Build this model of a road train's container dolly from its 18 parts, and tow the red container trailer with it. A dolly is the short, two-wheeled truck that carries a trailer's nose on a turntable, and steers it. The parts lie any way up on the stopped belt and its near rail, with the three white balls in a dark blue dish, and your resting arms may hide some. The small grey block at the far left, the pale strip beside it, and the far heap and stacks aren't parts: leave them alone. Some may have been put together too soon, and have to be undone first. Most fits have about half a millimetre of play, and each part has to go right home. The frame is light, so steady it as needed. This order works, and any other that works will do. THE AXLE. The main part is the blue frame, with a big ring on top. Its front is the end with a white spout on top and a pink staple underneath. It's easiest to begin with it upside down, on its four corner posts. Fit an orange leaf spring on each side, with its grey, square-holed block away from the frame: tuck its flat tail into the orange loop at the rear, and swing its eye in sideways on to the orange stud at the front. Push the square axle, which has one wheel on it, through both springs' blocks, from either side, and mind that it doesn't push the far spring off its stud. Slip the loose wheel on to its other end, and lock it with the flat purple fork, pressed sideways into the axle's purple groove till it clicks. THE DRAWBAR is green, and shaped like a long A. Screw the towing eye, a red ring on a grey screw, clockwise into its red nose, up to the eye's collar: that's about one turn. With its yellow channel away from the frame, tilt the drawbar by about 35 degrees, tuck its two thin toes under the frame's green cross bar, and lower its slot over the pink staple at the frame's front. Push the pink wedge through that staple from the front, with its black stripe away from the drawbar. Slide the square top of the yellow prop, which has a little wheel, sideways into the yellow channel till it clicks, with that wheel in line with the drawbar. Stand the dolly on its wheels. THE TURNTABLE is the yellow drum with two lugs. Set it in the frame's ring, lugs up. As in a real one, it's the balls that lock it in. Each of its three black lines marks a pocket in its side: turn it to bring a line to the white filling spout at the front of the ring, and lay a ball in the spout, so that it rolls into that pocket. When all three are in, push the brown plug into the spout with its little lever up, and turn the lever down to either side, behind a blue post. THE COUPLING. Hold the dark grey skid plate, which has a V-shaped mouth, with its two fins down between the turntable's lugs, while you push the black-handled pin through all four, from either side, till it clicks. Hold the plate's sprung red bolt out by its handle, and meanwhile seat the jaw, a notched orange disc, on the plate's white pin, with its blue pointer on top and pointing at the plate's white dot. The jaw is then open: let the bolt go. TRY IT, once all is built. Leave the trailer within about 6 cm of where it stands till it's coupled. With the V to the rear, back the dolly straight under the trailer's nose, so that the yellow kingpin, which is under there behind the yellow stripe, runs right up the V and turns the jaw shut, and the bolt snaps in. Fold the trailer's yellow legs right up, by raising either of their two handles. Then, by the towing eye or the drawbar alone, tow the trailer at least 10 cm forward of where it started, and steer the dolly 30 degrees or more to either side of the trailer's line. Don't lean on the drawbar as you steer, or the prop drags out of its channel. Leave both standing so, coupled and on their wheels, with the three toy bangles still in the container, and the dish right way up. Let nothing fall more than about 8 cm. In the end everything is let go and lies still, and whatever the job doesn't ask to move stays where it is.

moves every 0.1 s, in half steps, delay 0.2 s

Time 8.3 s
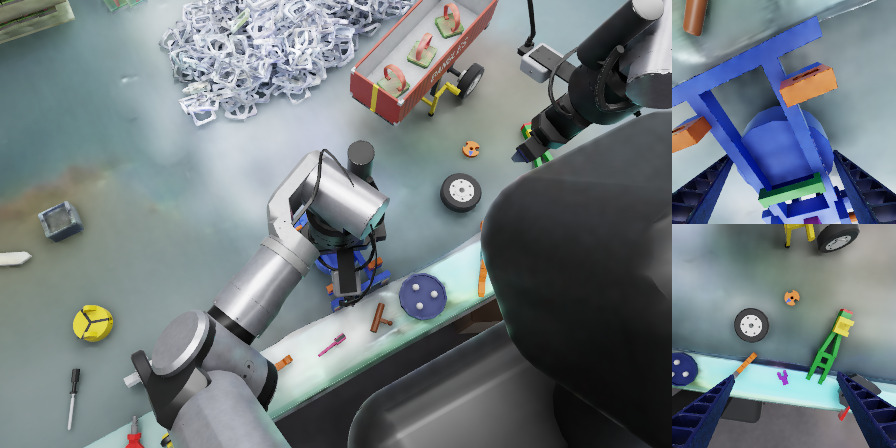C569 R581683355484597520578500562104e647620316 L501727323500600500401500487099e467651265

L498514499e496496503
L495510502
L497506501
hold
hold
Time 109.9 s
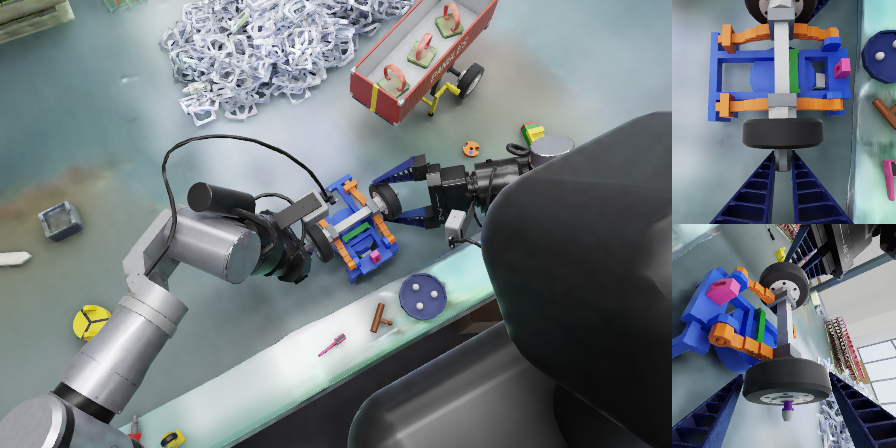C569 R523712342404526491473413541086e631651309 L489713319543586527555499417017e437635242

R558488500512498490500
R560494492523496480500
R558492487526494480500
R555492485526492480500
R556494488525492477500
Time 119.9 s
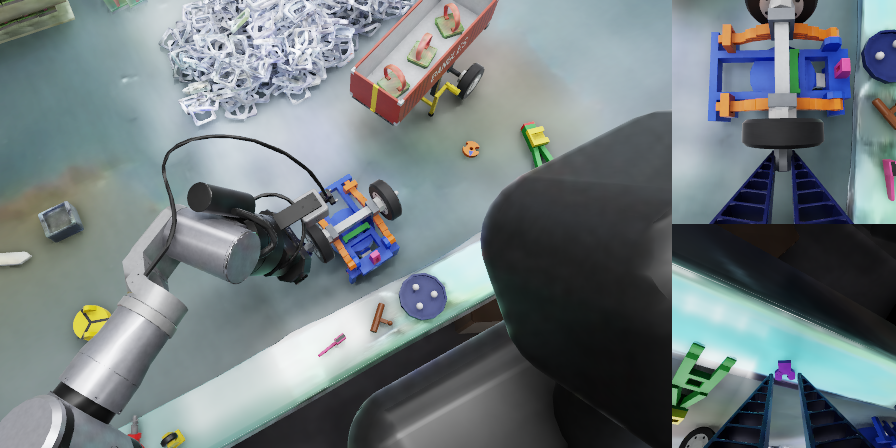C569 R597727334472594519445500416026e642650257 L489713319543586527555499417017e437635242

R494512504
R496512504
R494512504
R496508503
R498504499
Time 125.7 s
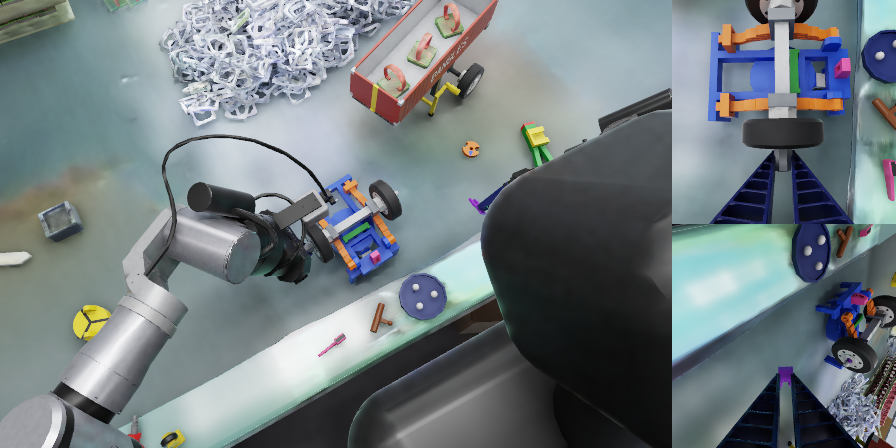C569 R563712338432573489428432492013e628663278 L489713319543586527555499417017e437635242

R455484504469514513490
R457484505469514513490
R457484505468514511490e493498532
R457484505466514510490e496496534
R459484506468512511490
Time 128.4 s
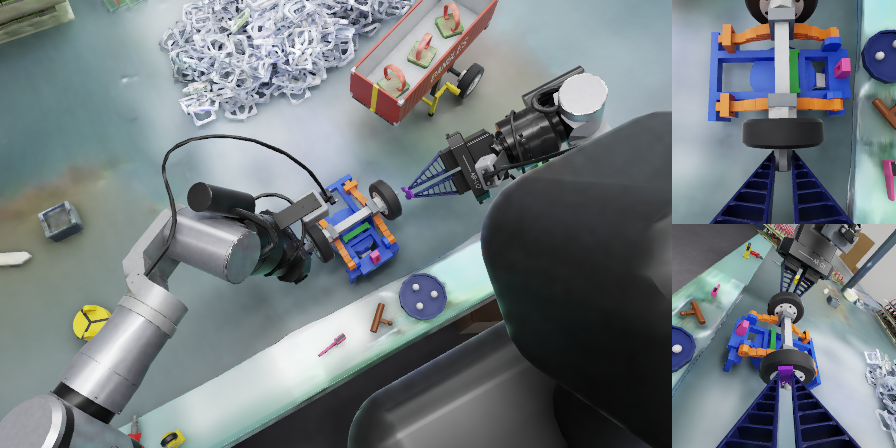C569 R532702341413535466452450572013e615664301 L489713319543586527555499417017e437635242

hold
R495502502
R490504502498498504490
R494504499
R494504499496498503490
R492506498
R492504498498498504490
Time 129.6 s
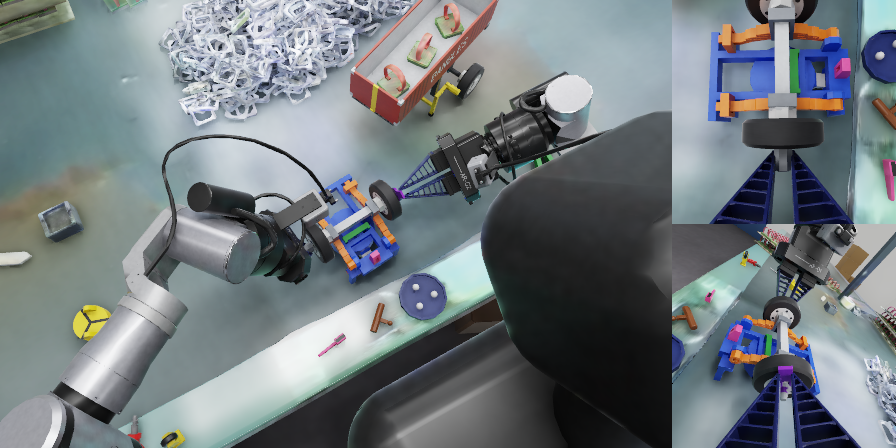C569 R528703341412529463453450573013e612663304 L489713319543586527555499417017e437635242

hold
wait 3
R503500499503502499490
R504500500504502497490
R505502498
hold
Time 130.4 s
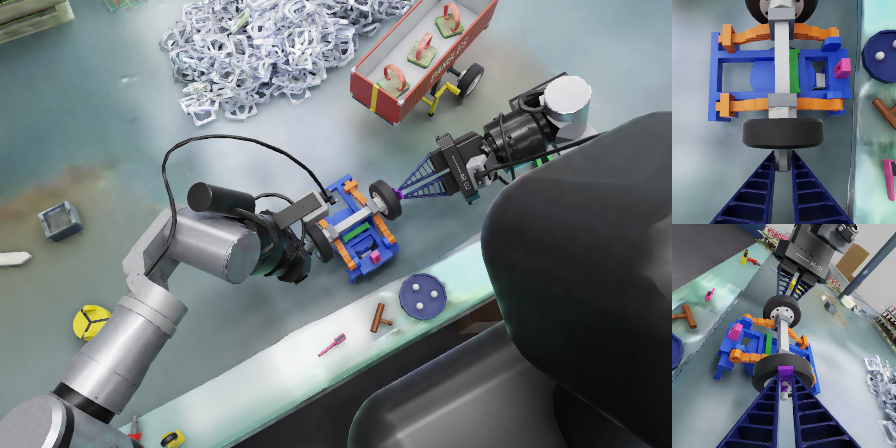C569 R528704340412530463452450572013e612663304 L489713319543586527555499417017e437635242

hold
hold
hold
hold
hold
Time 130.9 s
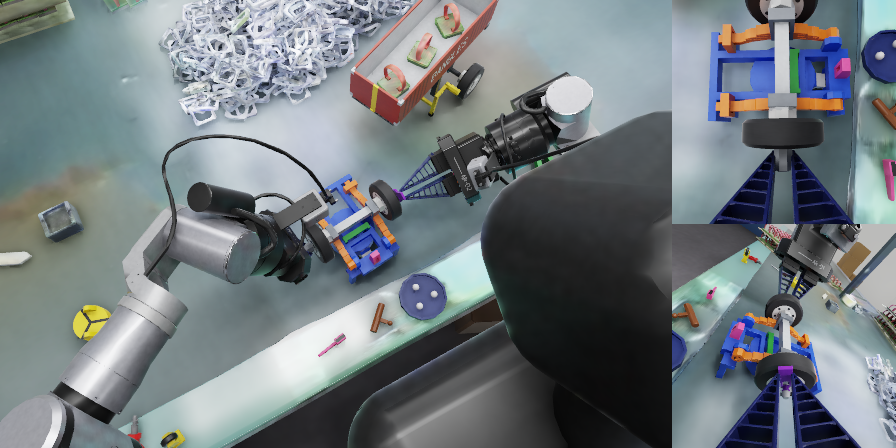C569 R529704340412531464452450572013e613663304 L489713319543586527555499417017e437635242

R498506504
R495512506
R494514508
R493514505
R493514505
R493518505
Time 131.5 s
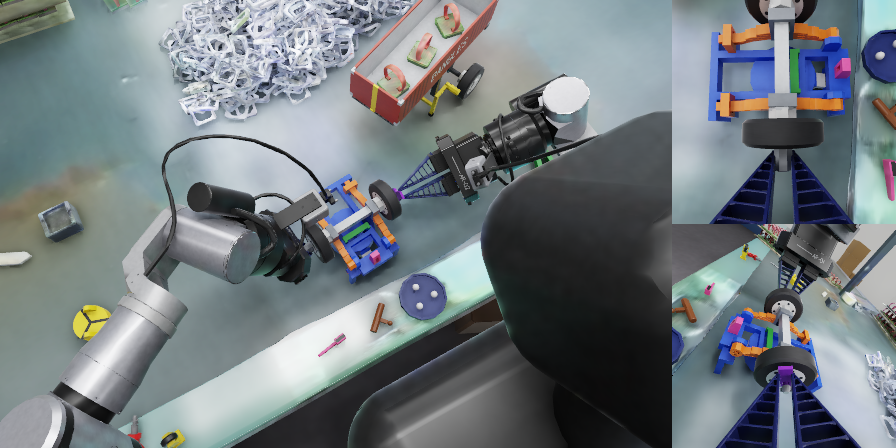C569 R528706342412531464453449572013e611663305 L489713319543586527555499417017e437635242

R494524504
R496528504
R498532504
R498536504498502495490 L504502497
R500500500500500500490 L504502497
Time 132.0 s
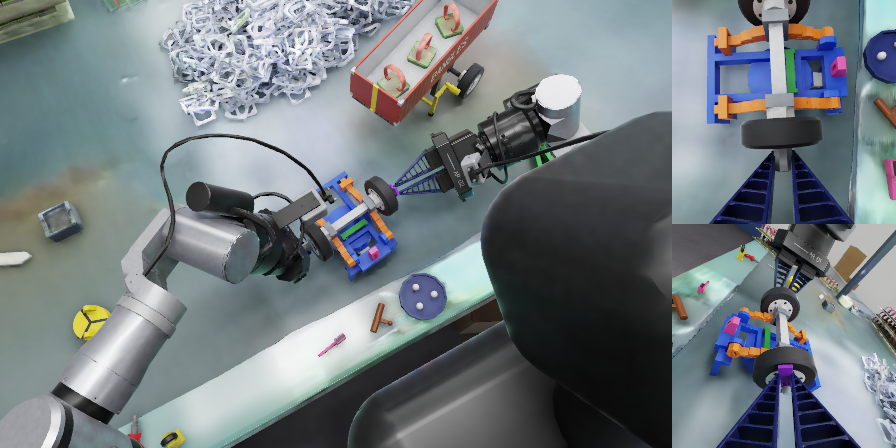C569 R526706344411528464454447572013e609662308 L488712320542586527555499417018e437635242

R500500500500500500490 L504502497
hold
hold
hold
R497498501494488504490
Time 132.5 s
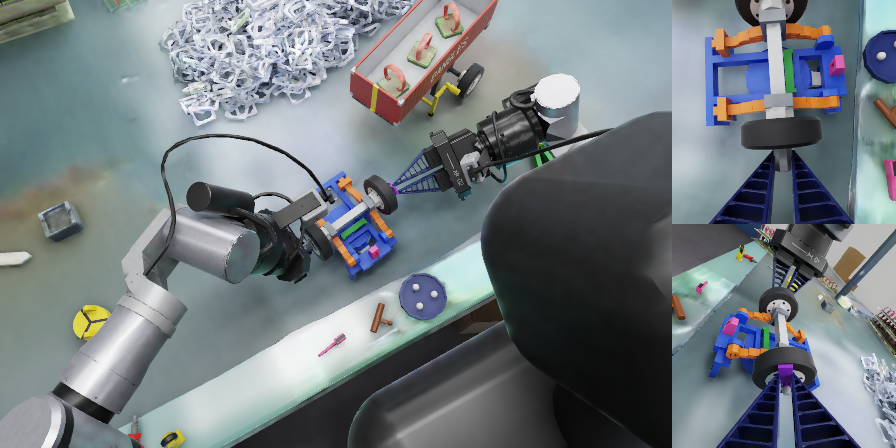C569 R526706344411528463454448572013e607661310 L489712320542586527555499417018e437635242

R499496502488476505490
R498496504490486502490
R498498504
hold
hold
hold
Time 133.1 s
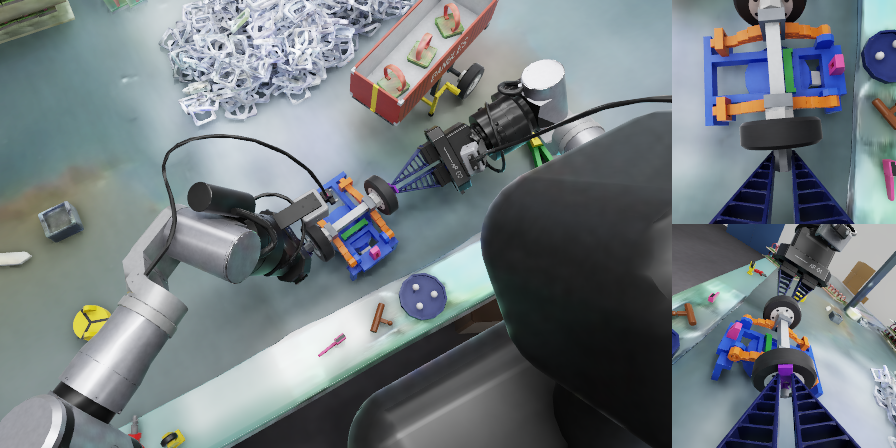C569 R526706344415524453448451570013e602657318 L489713319543586527555499417018e437635242

hold
R504494496495502497490 L498500499500502500490
R509490491490504493490 L498500499500504500490
R509490491487504491490 L498500499498504499490
R507494490485504490490 L497500501499504502490
R505496491483506489490 L496500500499506502490
R504498493484506487490 L496500500500508500490
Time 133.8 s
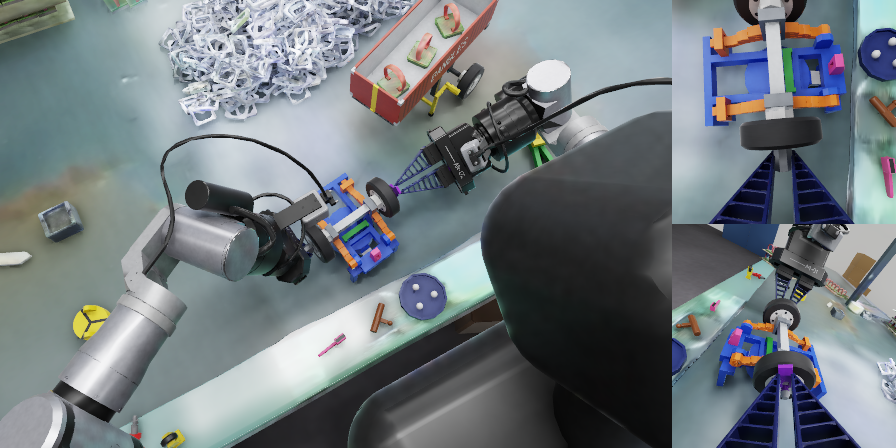C569 R527704343415524454448461576013e605658315 L489713319543587525553498415018e437635243

R504498493486506488490e527496496
R502500492485506490490e528494498 L496500500500504500490
R505506485482504486490 L496500500498506499490
R504502488481504488490 L497500501498506499490
R506504488484504487490 L497500501500506500490
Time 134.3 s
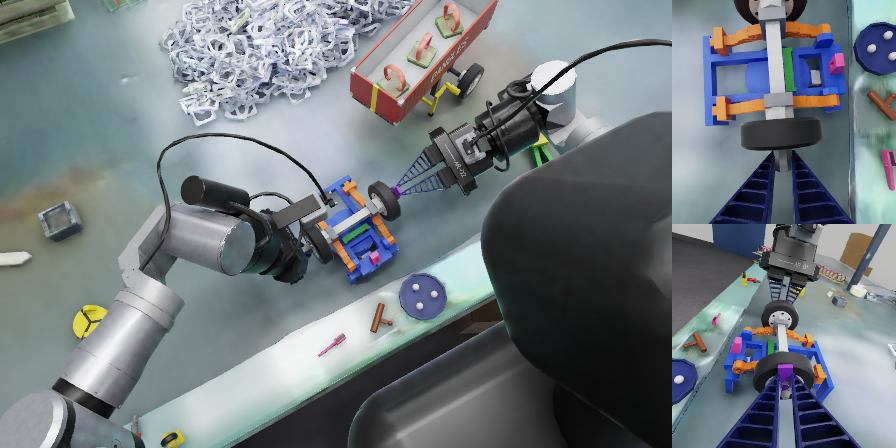C569 R527703342414525456451479585013e611656316 L488713318545586522548497413018e437635244

R508512484483502485490 L496500498500506500490
R505512480482502486490 L496500498499506502490
R503506486481504488490 L497500501499506502490
R505506489491500491490
R505506491
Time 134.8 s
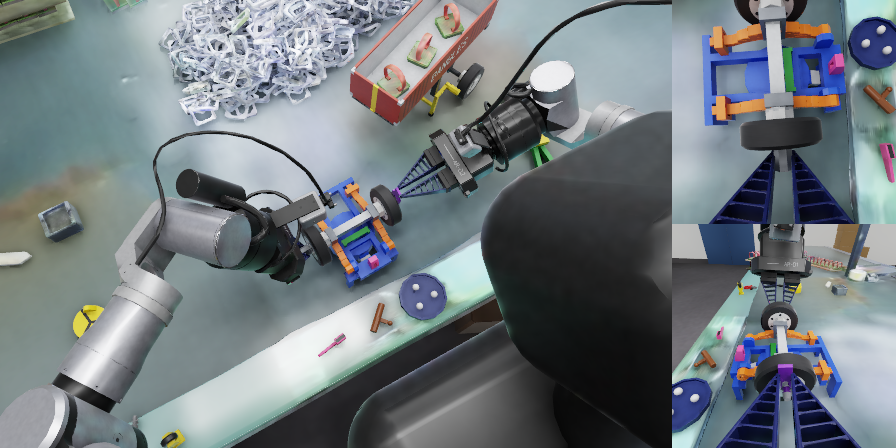C569 R527703340413526458456498590013e619646323 L488713318546587520544497410018e438635245

R501502494
hold
hold
hold
hold
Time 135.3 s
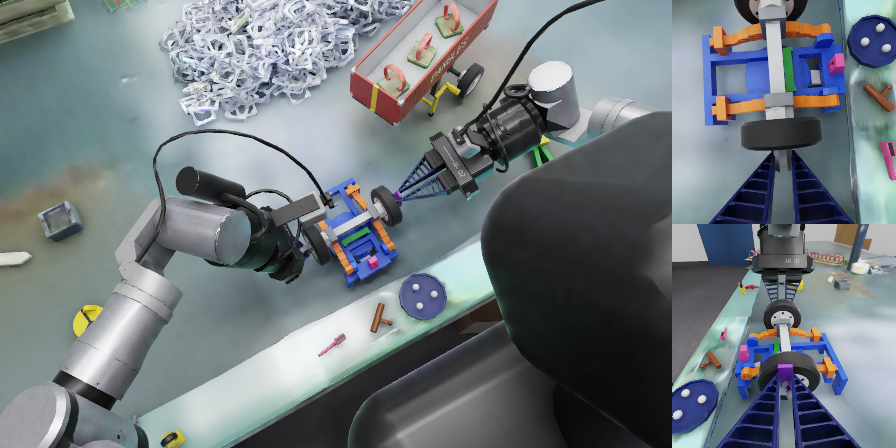C569 R528704340414527457455499589013e619644325 L488713318546587519544497410018e438635245

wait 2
R496500503500496500490
R494498508500492500490
R492498512499490502490
R495500509
R497502505e491486513
Re501486512
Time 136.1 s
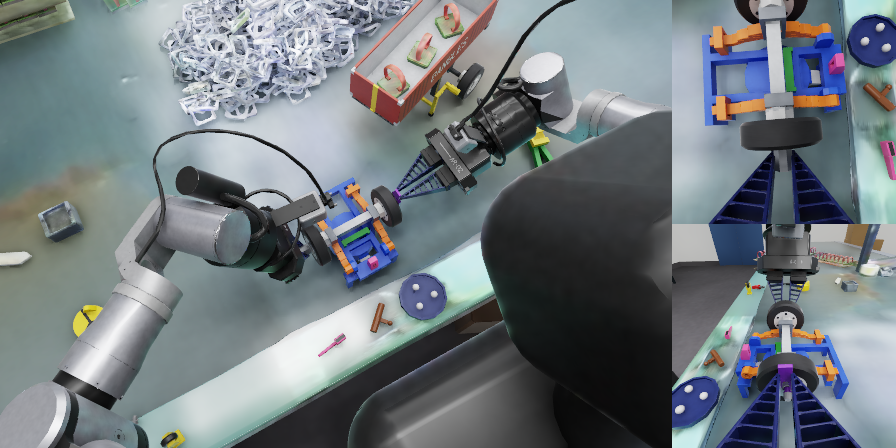C569 R527703341417527452450500587013e615644327 L488713318546587519544497410018e438635245

R502506501
hold
hold
hold
hold
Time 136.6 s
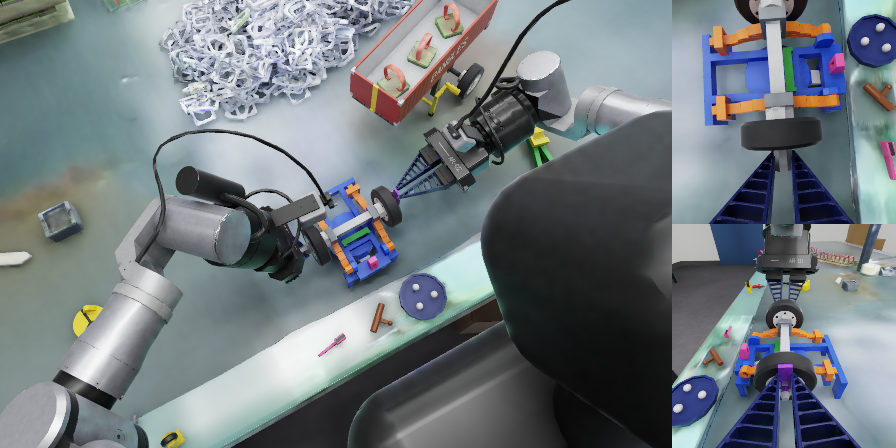C569 R527704341417527452450500586013e613642328 L488713318546587519544497410018e438635245

hold
hold
hold
R500506500
R500512500
R501516498
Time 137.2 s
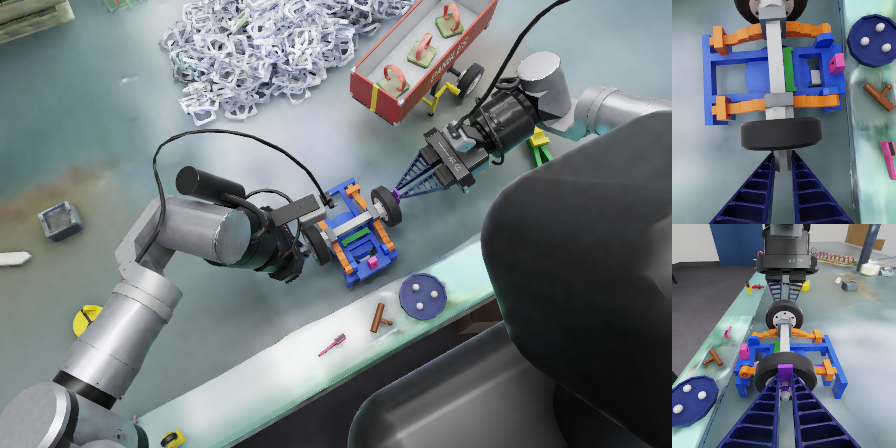C569 R527704341416527452450499587013e613643328 L488713318546587519544497410018e438635245

R501516498
R500518500e487496507
R500518500e487496507
R503522499
R502520501
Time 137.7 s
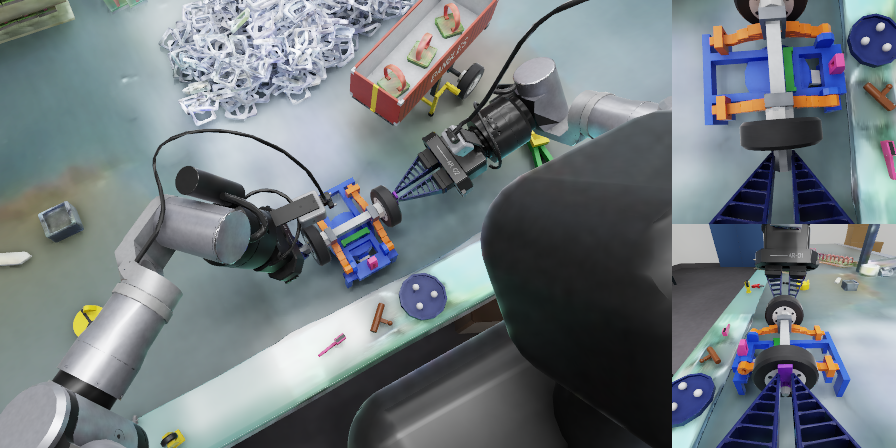C569 R526708341416526452450499586013e609644329 L488713318546587519544497410018e438635245

R502518501
R502522501
R503526499e493502501
R503528499503502495490e493500501
R505534498502502492490
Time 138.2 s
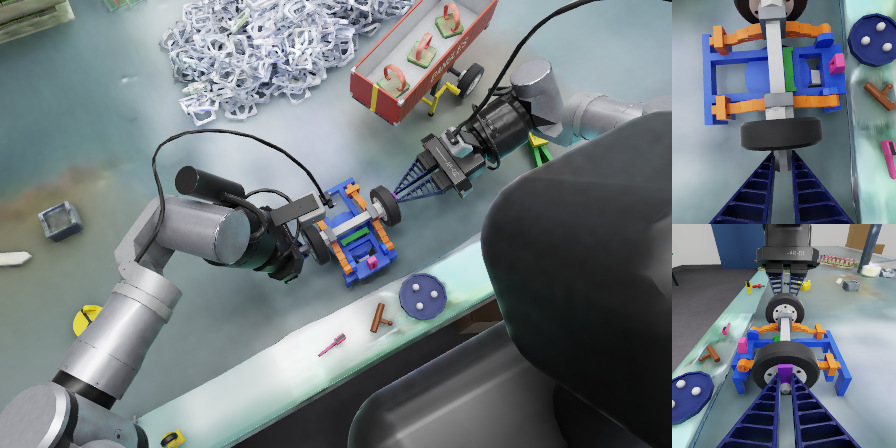C569 R526708341416523451450499586013e606645329 L487713318545587519544497410018e438634245

R500500500500500500490
R500500500
R500504500
R500504500
R501504498
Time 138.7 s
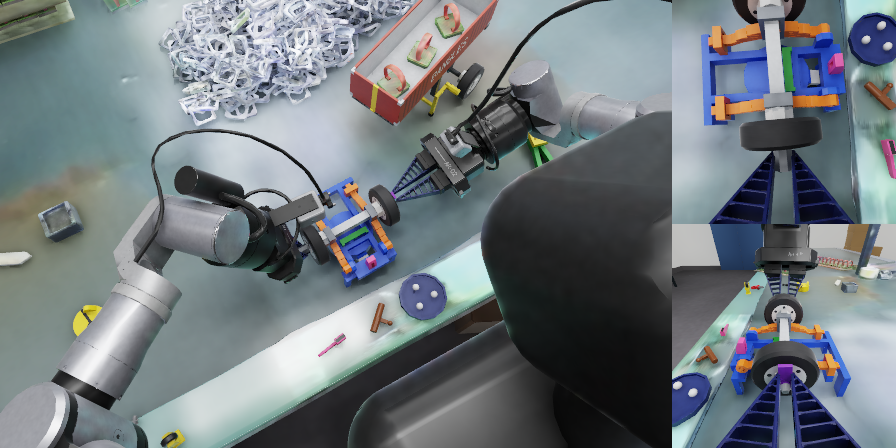C569 R526708341416523451450499586013e606644329 L487713318545587519544497410018e438634245

R503504499
R503502499
hold
hold
hold
hold
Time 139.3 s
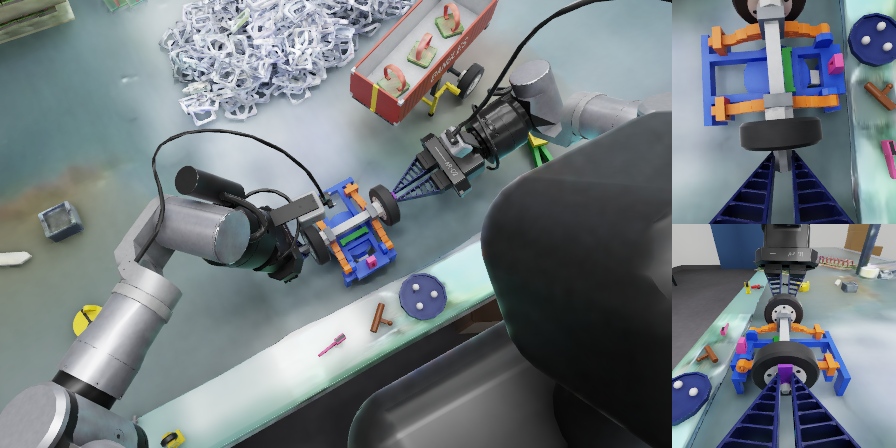C569 R526708341416524451450498586013e606644329 L487713318545587519544497410018e438635245

hold
R500502500500500500514
R500502500500500500514
R501502498500500500511
hold
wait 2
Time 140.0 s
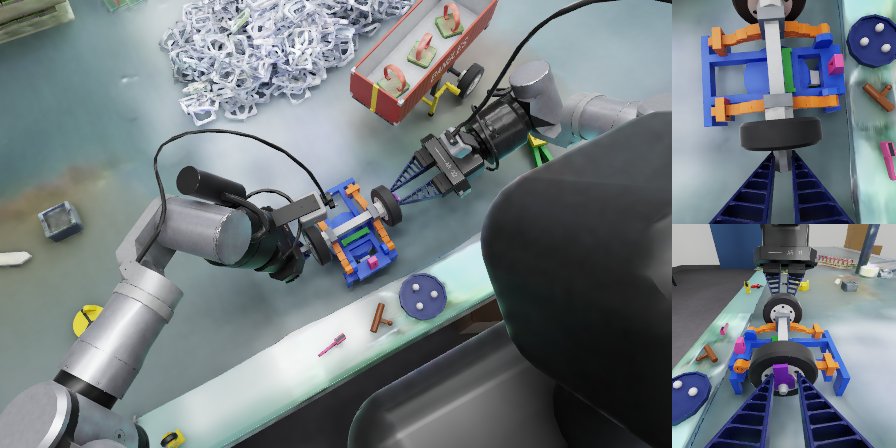C569 R526708341416524452450499587025e606644329 L488713318546587519543497410018e438635245

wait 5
L498500499500500500518
L498500499500500500518
L500500500500500500514
hold
hold
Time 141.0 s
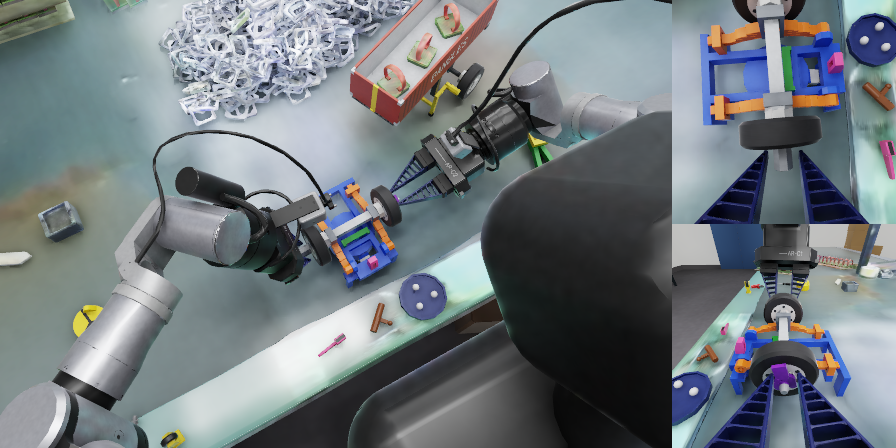C569 R526708341416524451450499586025e606644329 L488713318546587519544497410034e438634245

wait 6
R515488510 L488478496
R530476520 L477456493
R537470525 L470444494
R534470522 L473446491
R546484519515500497500 L466464478495484502500
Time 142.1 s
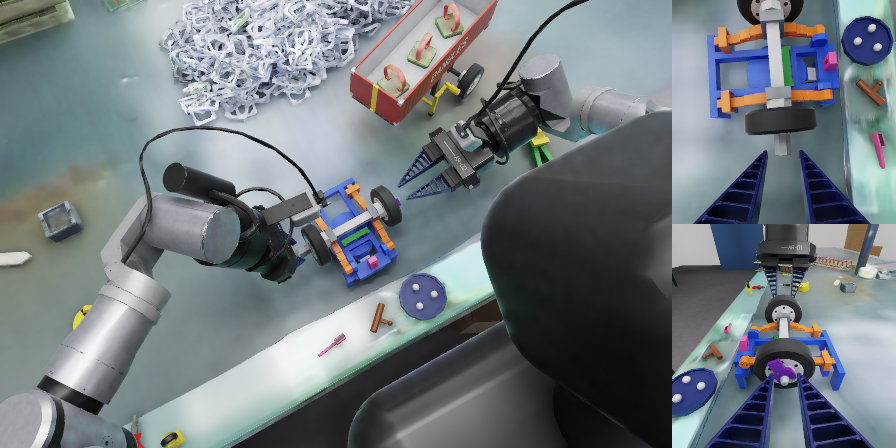C569 R531705344416524452450499586025e611641330 L484706316546587519544496410034e435631242

R559498516532498494500 L462480465490470506500
R565504508538496492500 L460488455489468508500
R560502506536496491500 L462488456490470506500
R562502507537494489500 L461488458490468506500
R562504507535494489500 L462488456489468508500
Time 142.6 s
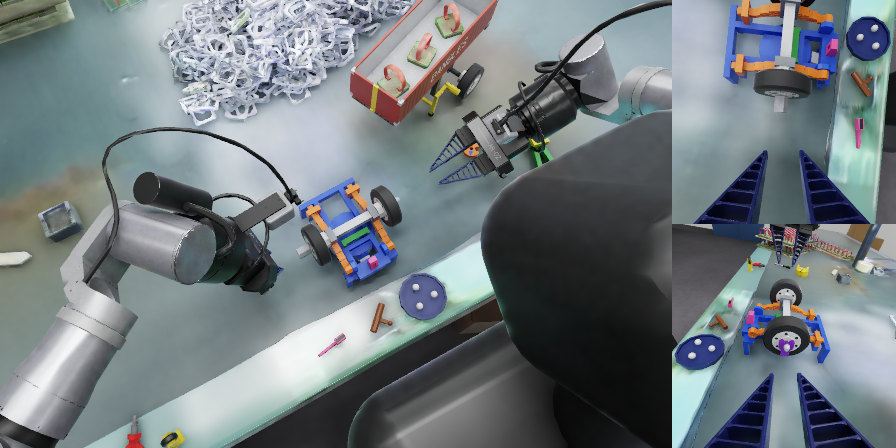C569 R546703349418540459448479583025e626630329 L475700308537590521563492423034e430623234

R559504507535494489500 L462488456491468509500e491480455
R559504507536492487500 L462490456492468507500e494480454
R556502508534492486500 L462490456493466505500
R556504508532492485500 L459488457494466508500
R556504508533490483500 L462488456494466508500
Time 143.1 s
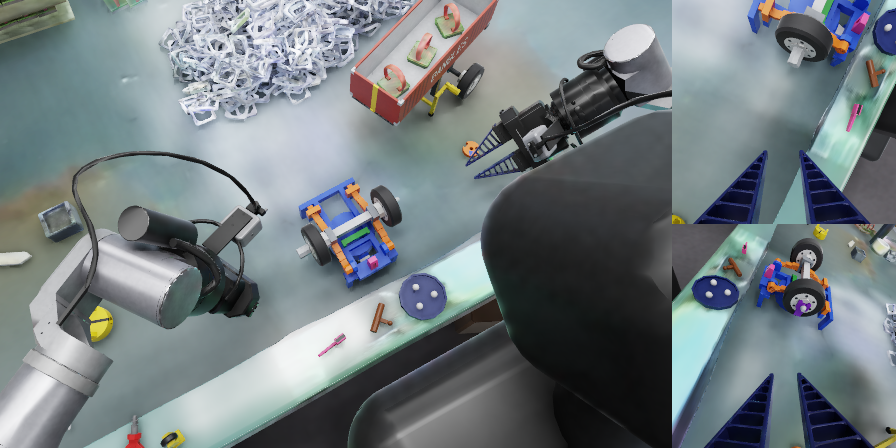C569 R562704352426561471440460569025e639617325 L464696297524594523585491448034e428615223

R556504508533490483500 L464488457496468507500
R530502502547464501500 L462488456497468505500
R507502495560436515500 L460490455497466505500
R498502499563430518500 L460490455496464507500
R500500500563430518500 L462488456499466506500
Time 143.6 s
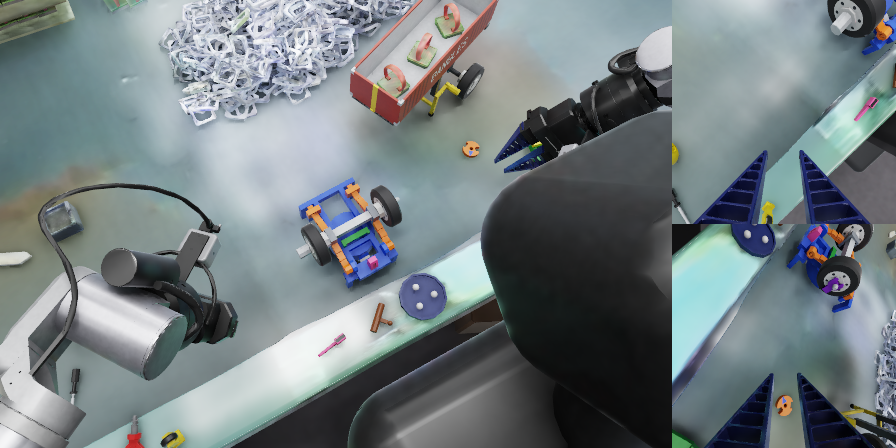C569 R572705354435573481425440528025e645608320 L454693286511596525597495478034e428604212

R502502501564430519500 L462488456499466506500
R502502501564430519500 L460490455499466506500
R501502503563430518500 L478494473500482504500
R498502504563430518500 L494498490
R498502504563430518500
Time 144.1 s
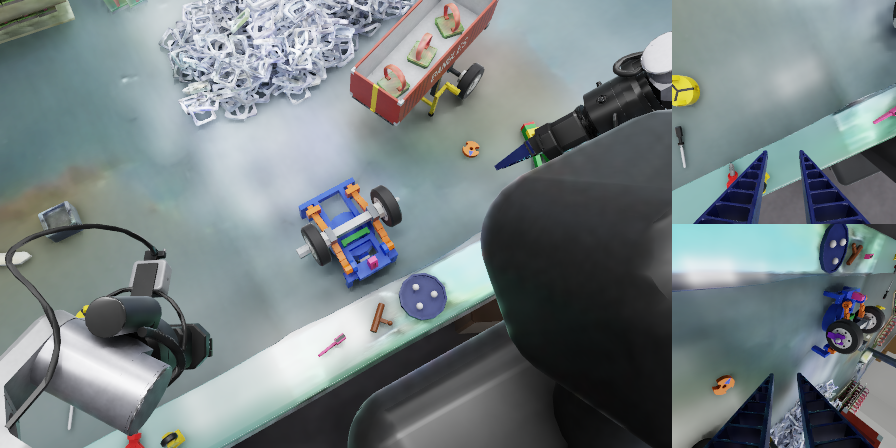C569 R572704353435573481448438441025e646614318 L445690276499597526600500506034e430592205

R501500503564430519500
R501500503563430521500e496538491
R501502503562430520500e493540492
R498500504562432520500
R500500504564432519500
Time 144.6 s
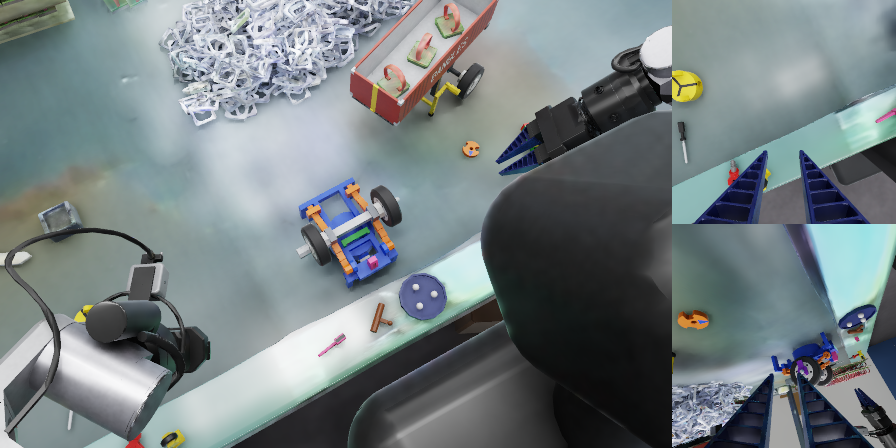C569 R572704353435573480515486402025e645621317 L445690276499597526600500506034e431591204

R498500504564430519500
R499500502563430518500
R496498503564428519500
R496498503564428519500
R496498504564430519500
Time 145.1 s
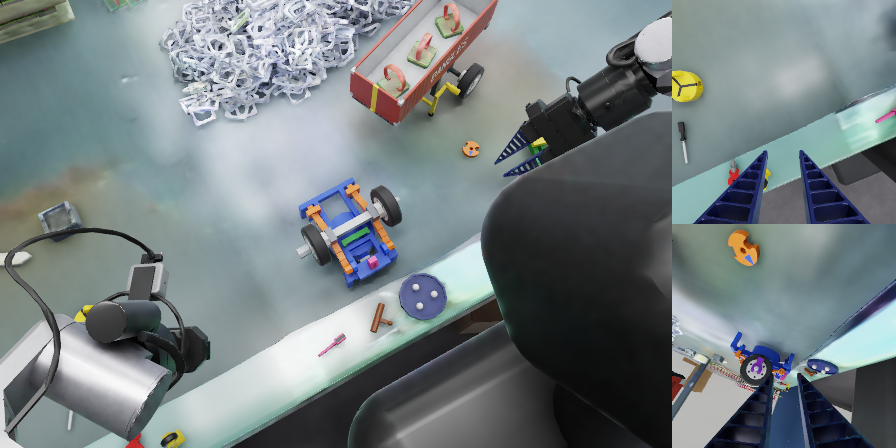C569 R573705353435573481568545443025e643627317 L445690276499597526600500506034e431591204

R495498502563428521500
R496500498562428520500
R498500499563430518500
R522500505548454502500e516496481
R545502509534480486500e530476477
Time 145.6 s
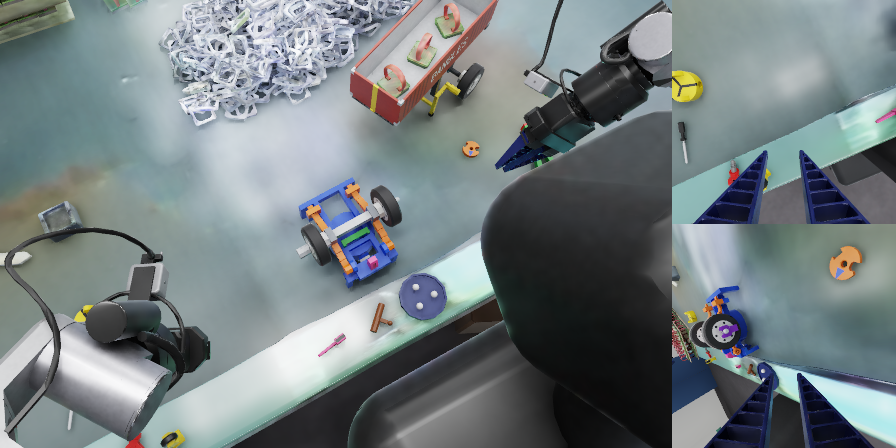C569 R573705354435573481567568530025e644627316 L445690276499597526600500506034e431591204

R556502513530488481500
R555502510528488480500
R557504511529486479500
R558504509529484479500
R560504510527484478500
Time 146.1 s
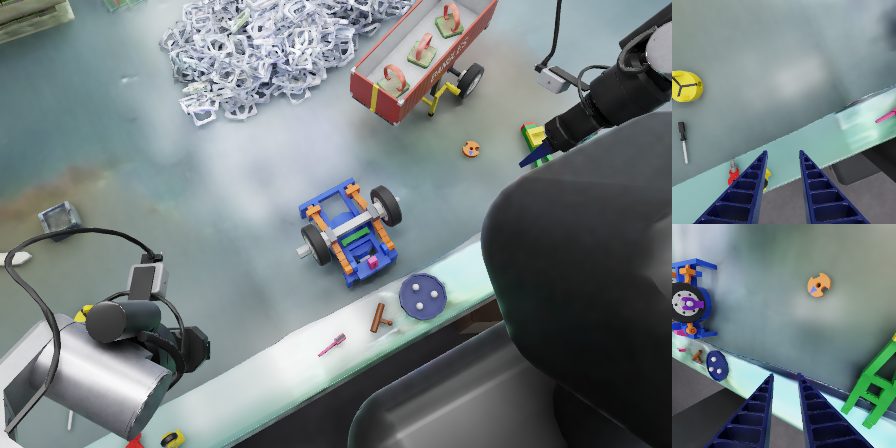C569 R587706357450587495570544556025e650619311 L445690276499597526600500506034e431591204

R563504509525484477500
R558502509522484480500
R548502507517486484500
R539502506513488487500
R521502504508494493500
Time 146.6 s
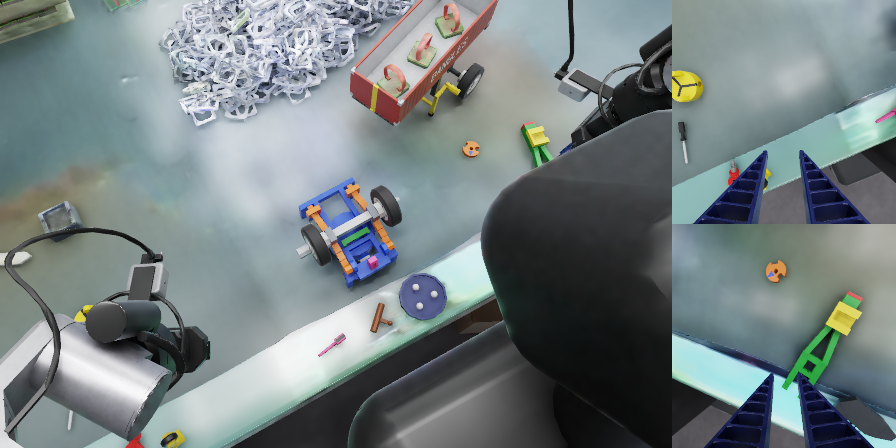C569 R602706360467594509567517573025e654608308 L445690276499597526600500506034e431591204

R516502504507496495500
R521502504508494493500
R521502504506494492500
R516500504505496494500
R513500505504496496500
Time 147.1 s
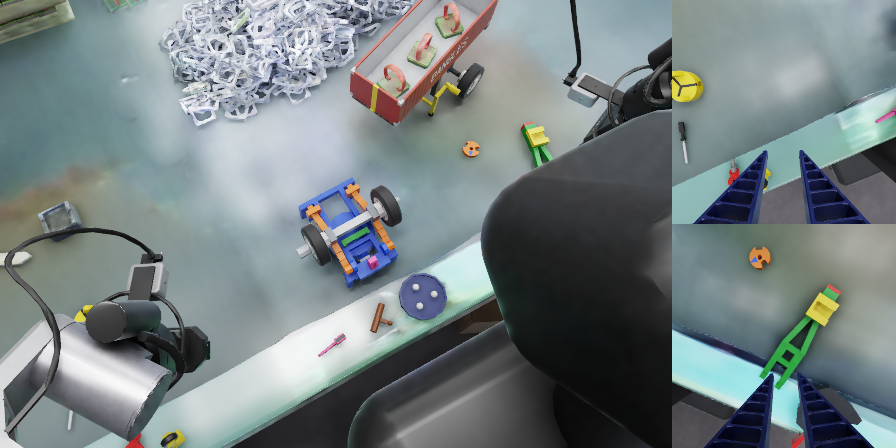C569 R608707361473595513563507577025e655604306 L445690276499597526600500506034e431591204

R513500502504496496500e504502493
R512500504504496496500e504502493
R511502501504498497500
R510502503504498497500
R504500502
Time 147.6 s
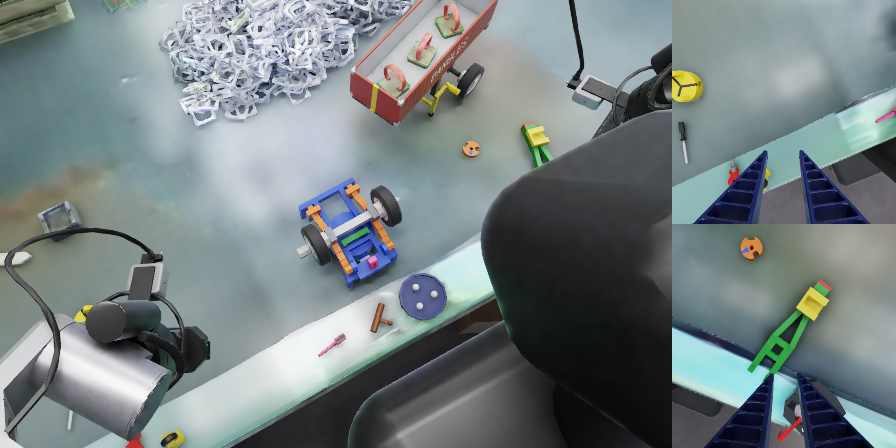C569 R611707362476596516561501580025e655603306 L445690276499597526600500506034e431591204

hold
hold
hold
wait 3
R492510516492508494537
R490512520488510492537
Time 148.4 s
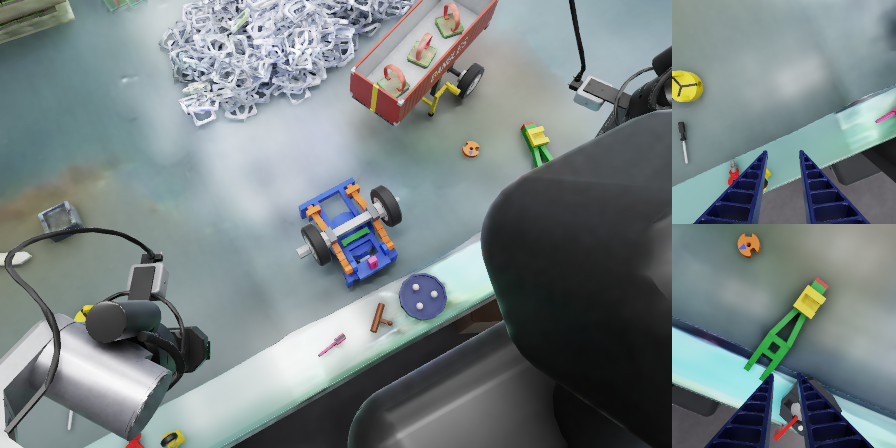C569 R612707362477596517560500580025e654605307 L445690276499597526600500506034e431591204

R481514537484512492524
R478522543478518486506
R468522555477522484500
R477512536481556493500
R488502514488592501500
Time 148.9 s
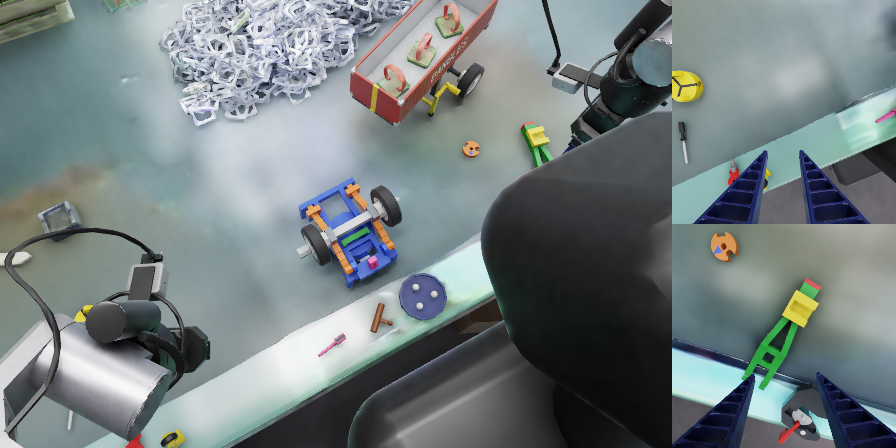C569 R608712370490599502571505570063e647617316 L445690276499597526600500506034e431591204

R502500501490600502500
R498500499490598502500
R502502496488600501500
R501502498490600502500
R501502498490600502500
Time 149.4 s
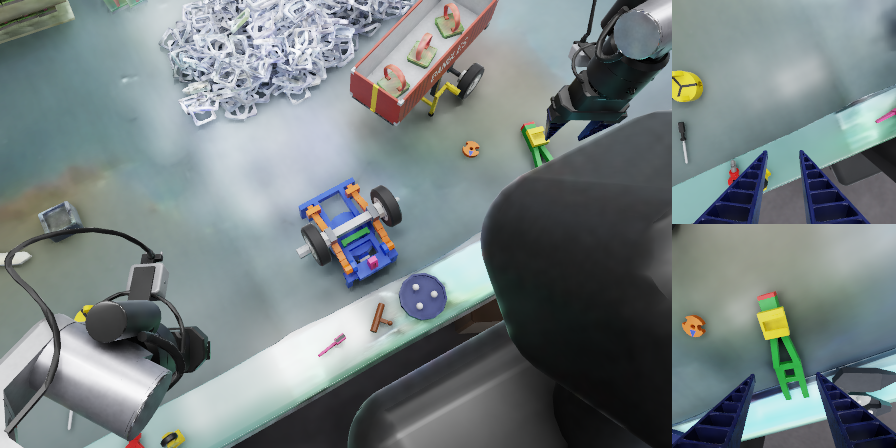C569 R606712372491600501598509485063e642623320 L445690276499597526600500506034e431591204

R498502499490600502500
R498502499490600502500e506518483
R499502497490598502500e509518482
R497500496490598502500
R498500499490600502500
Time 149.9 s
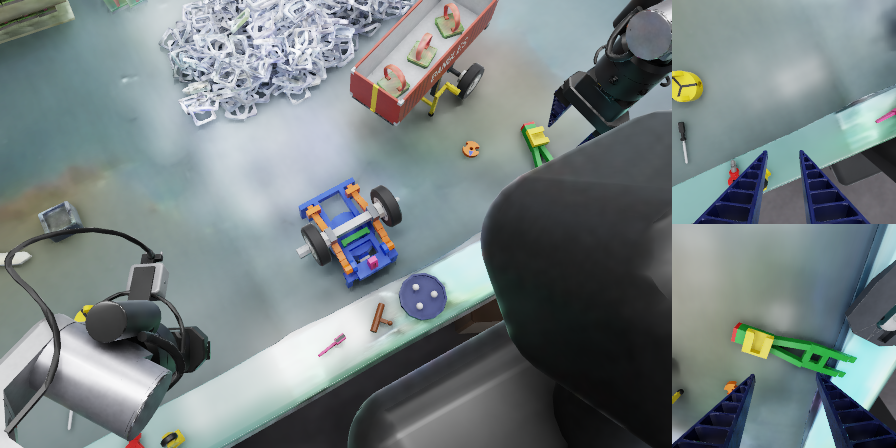C569 R606712372491600501544505410063e643625317 L445690276499597526600500506034e431591204

R496502498492600503500
R499502497492598503500
R497500496490598502500
R498500499490598502500
R496500498490598502500
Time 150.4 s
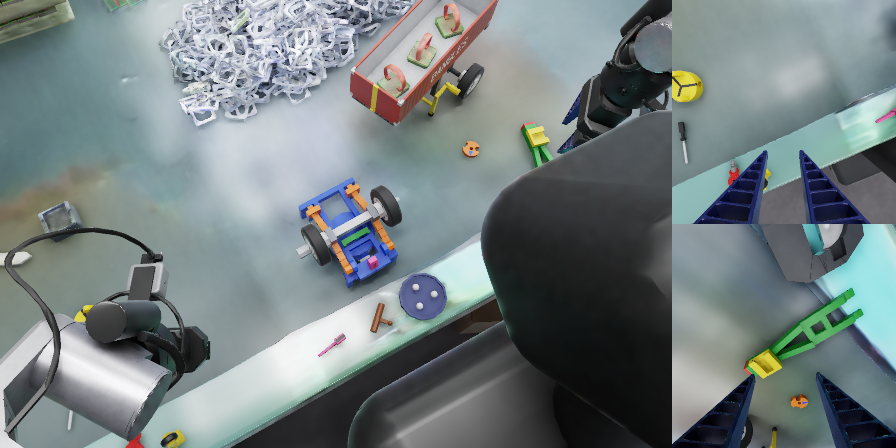C569 R606712372491600501451496413063e645627314 L445690276499597526600500506034e431591204

R497502496490600502500e498528486
R489510512488562494500e467532521
R480516526483524489500
R478512534486512488500
R489508517492506494500
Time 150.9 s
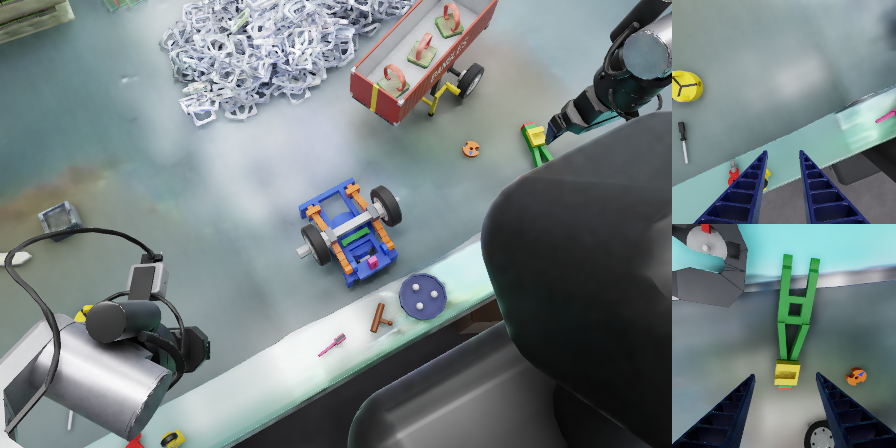C569 R605713375495600496407494463063e642632315 L445690276499597526600500506034e431591204

R491508513494506495500
R494510512492508494500
R487508513494506495500
R492506512494504495500
R491506509494504495500
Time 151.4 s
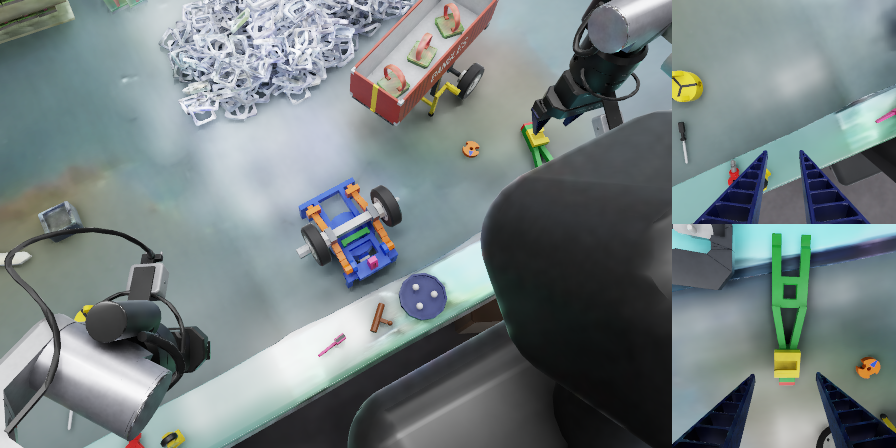C569 R603715380500599490405497469063e631634324 L445690276499597526600500506034e431591204

R494506508496504496500
R494506508496504496500
R494506508494506495500
R495504506
hold
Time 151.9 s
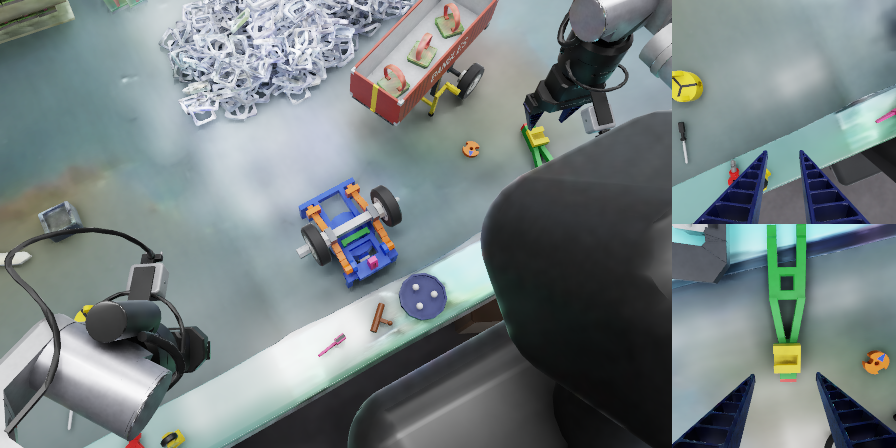C569 R602717383504599486404500474063e625634328 L445690276499597526600500506034e431591204

hold
hold
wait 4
R500518496
R501532494
R502532492
